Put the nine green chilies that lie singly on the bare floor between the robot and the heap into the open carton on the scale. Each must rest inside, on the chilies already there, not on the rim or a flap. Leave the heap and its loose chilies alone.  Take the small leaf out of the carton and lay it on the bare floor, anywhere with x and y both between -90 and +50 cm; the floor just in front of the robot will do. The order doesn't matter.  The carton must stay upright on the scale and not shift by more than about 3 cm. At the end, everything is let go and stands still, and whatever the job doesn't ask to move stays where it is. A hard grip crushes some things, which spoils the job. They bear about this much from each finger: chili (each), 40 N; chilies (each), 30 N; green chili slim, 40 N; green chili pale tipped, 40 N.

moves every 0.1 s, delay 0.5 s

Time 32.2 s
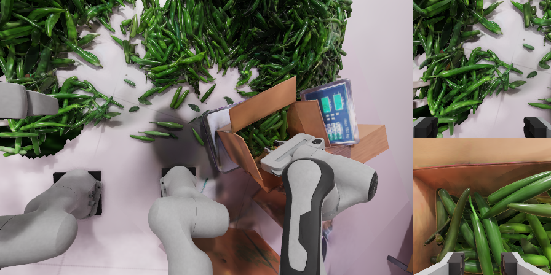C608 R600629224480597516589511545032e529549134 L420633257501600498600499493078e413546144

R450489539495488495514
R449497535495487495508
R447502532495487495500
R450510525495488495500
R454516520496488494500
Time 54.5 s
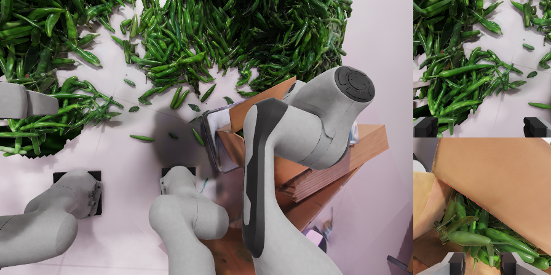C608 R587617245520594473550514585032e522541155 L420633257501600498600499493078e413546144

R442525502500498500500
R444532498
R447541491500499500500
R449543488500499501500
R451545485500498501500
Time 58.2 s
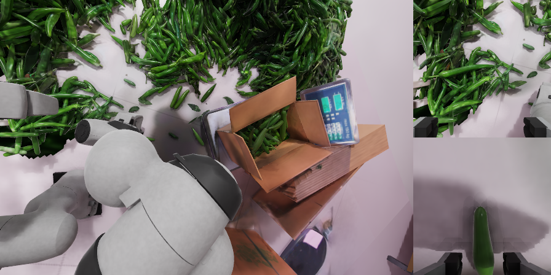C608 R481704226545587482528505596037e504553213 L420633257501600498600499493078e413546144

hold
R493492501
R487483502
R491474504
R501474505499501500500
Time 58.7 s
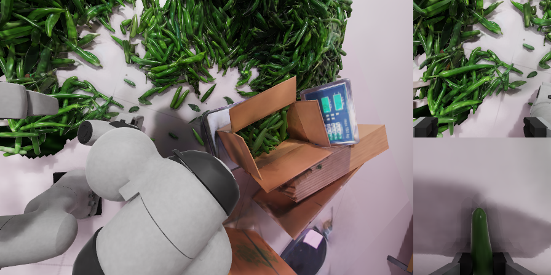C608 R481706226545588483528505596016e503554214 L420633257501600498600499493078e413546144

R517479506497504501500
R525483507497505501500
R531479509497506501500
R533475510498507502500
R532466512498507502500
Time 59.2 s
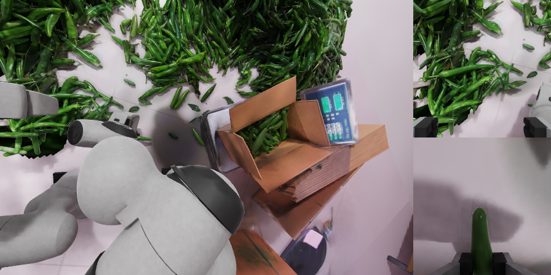C608 R478699227545588484528504596016e505550208 L420633257501600498600499493078e413546144

R531461513498506502500
R525462511498504502500
R523466509499503503500
R513483503
R505495500
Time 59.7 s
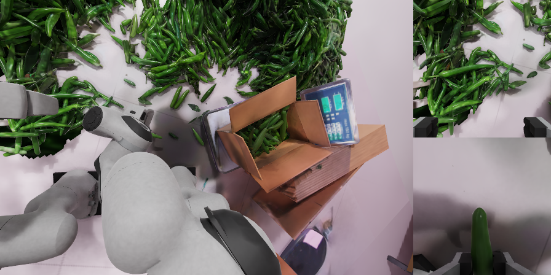C608 R492687232541588476538508592016e511543194 L420633257501600498600499493078e413546144

R498503498
R498502500
hold
hold
hold
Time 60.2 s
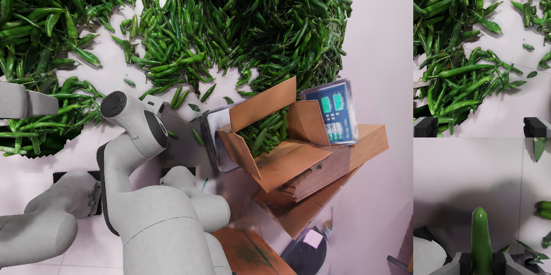C608 R503672237536589473543510590016e515540175 L420633257501600498600499493078e413546144

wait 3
R509487510501501500500
R517473521501501501500
R527457533502501502500
R529453535502502503500
R530453534502502503500
R531452533502501503500
R532450532503501502500
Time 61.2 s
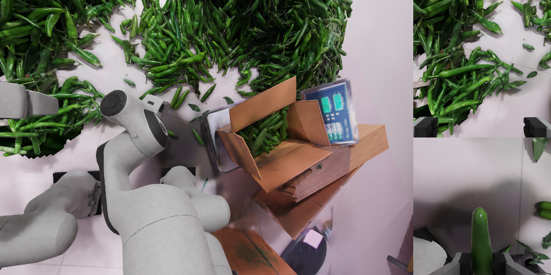C608 R504670239536589473544510589016e516540174 L420633257501600498600499493078e413546144

R532450530503501502500
R535450526502502503500
R537451523502502503500
R541453516503502503500
R541457510503502503500
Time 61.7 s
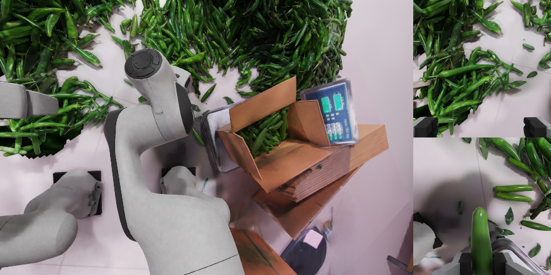C608 R520646257530592475547508588016e518539166 L420633257501600498600499493078e413546144

R543468498503503503500
R545475493502503503500
R550486481503503504500
R554490475503504504500
R557498467504505504500
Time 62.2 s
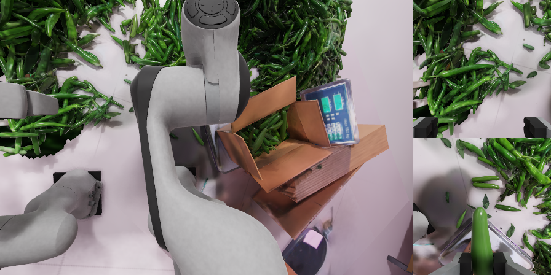C608 R539622269524595479551506586016e520540163 L420633257501600498600499493078e413546144

R556504466504505504500
R554510464504504504500
R553512463504504503500
R551516463504504503500
R550519463504504503500
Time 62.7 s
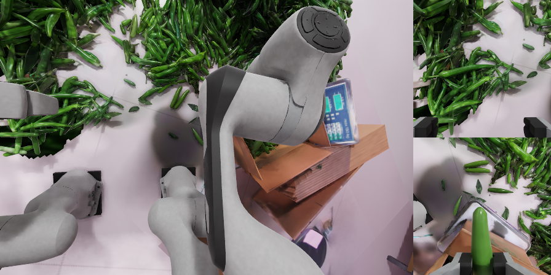C608 R564612261516597482557505582017e521540157 L420633257501600498600499493078e413546144

R547524465504503503500
R544526468504503502500
R534530475503502502500
R528531480502502501500
R516531489
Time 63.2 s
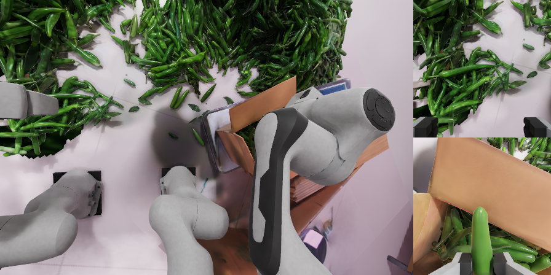C608 R592617241508599488565504576017e522542150 L420633257501600498600499493078e413546144

R508529495
R501523500
R500517500
R500508500
R500503500
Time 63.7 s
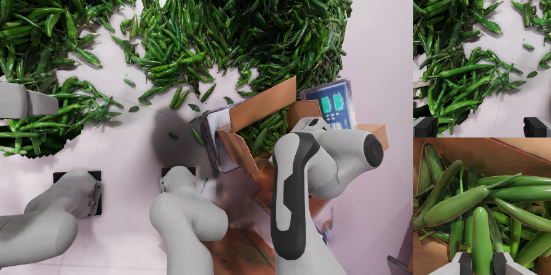C608 R610631227503600492569503572017e525541152 L420633257501600498600499493078e413546144

hold
hold
hold
hold
R500500500500500501520
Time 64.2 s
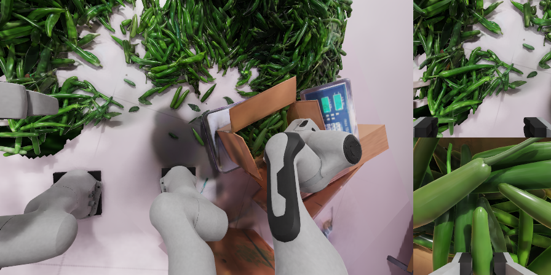C608 R611640226504600492569503572017e528541156 L420633257501600498600499493078e413546144

R500500500500500501520
R500500500500500500512
hold
hold
hold
hold
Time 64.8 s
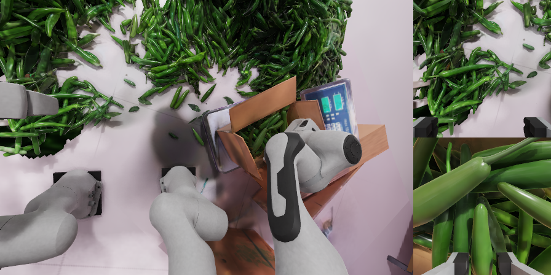C608 R611640226504600493569503573031e528541156 L420633257501600498600499493078e413546144

hold
R499487501
R499473501
R493462508500502500500
R488463513500504500500
R478469528499507499500
R472470536499509498500
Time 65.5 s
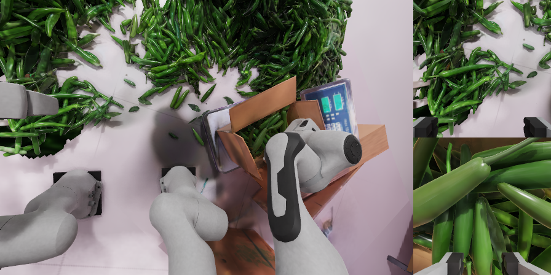C608 R611640226504600493569503573034e528541156 L420633257501600498600499493078e413546144

R466474545499511498500
R464478547499513498500
R464486550498514497509
R463490552497515497509
R464498549497516498505
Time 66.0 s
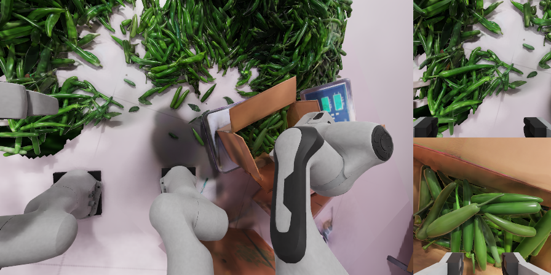C608 R605624235505600492574501567034e525541153 L420633257501600498600499493078e413546144

R466502547497516498500
R472511540497516498500
R474517535497515498500
R479531528497516499500
R480541526497518499500
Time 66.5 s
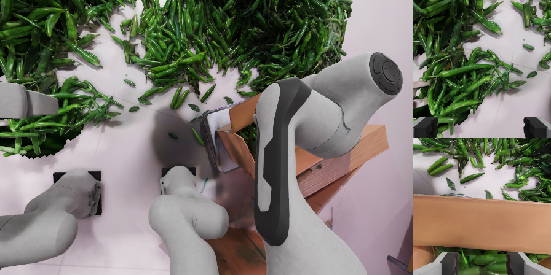C608 R587615260509599488588498547043e525540163 L420633257501600498600499493078e413546144

R482553522496519499500
R485558519496520499500
R488560514497520500500
R491560512497520500500
R492560509497520501500
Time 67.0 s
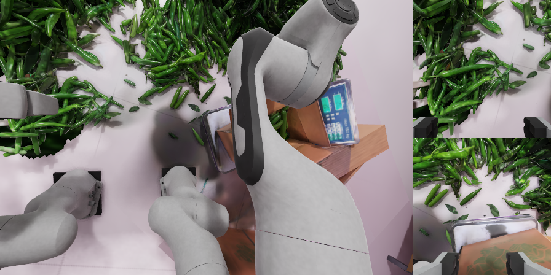C608 R573625278508598480598496518043e528540181 L420633257501600498600499493078e413546144

R494561508497519501500
R496556505498518502500
R498551503498516502500
R500541501500514502500
R501536500500513501500
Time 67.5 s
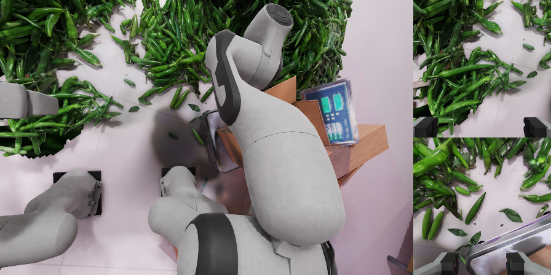C608 R566656285499596471598495482043e533546202 L420633257501600498600499493078e413546144

R501528498501510501500
R500523498500508501500
R500511500501504501500
R500502501
R500498501
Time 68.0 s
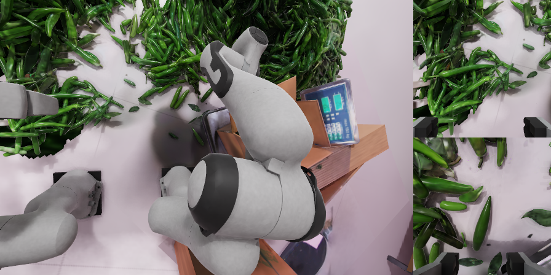C608 R565683286488595470589496454043e538555218 L420633257501600498600499493078e413546144

hold
hold
hold
hold
hold
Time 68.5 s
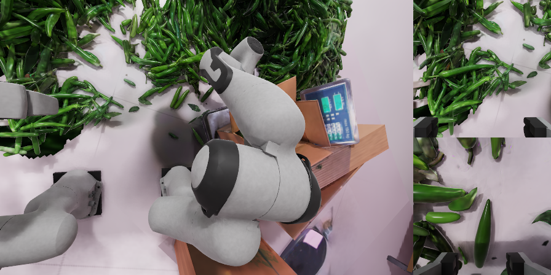C608 R565691286485595472584497446043e540559222 L420633257501600498600499493078e413546144

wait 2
R498513497504500498500
R496526493508501496500
R494535489507501496500
R495533490503500498500
R498523498
R499517500
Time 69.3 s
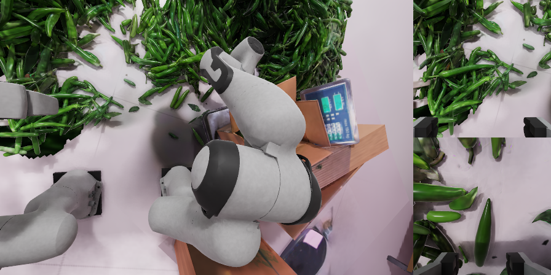C608 R565691286484595472584498446043e540559222 L420633257501600498600499493078e413546144

R500509500500500500474
R500503501500500500474
R501500502500500500488
hold
hold
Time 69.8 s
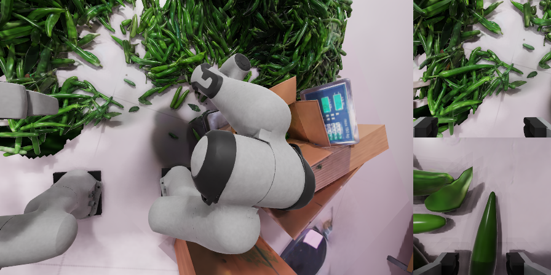C608 R563705281488597479584498445043e540562226 L420633257501600498600499493078e413546144

hold
R502490502500500500507
R504479504
R501466509499499500500
R497463512497497500500
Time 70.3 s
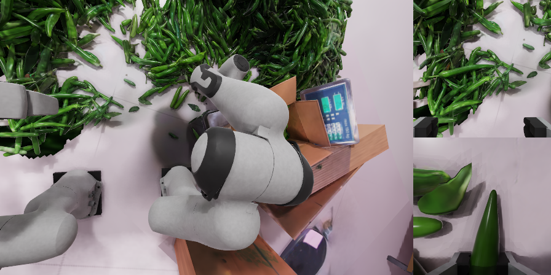C608 R563706281488597479584498445020e540563227 L420633257501600498600499493078e413546144

R490463513497495499500
R488462511497494499500
R489463504498495499500
R491465501498495500500
R496482499499497500500
R498496499
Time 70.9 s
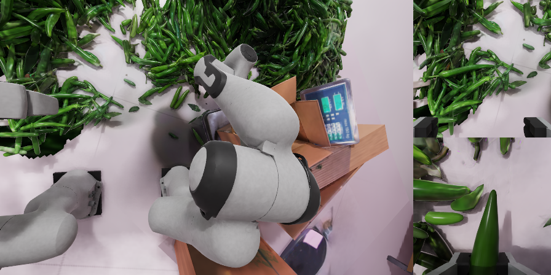C608 R562693286488597477585498448020e538558221 L420633257501600498600499493078e413546144

R501504499
R501502500
hold
hold
hold
